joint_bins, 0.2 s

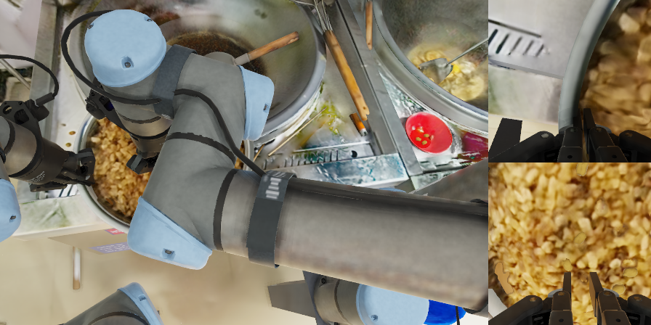R joints -26 -88 -109 -70 87 19, 336 60 221, 7 2 -100, 70 -71 3, 19. L joints -69 -66 -134 -71 77 6, 339 223 163, 7 -23 -97, 25 -94 24, 4. Camera 79 5 755, 38 -17 -91, -20 -97 10

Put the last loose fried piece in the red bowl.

125 133 122 133 128 167 54 128 128 128 128 128 128 0
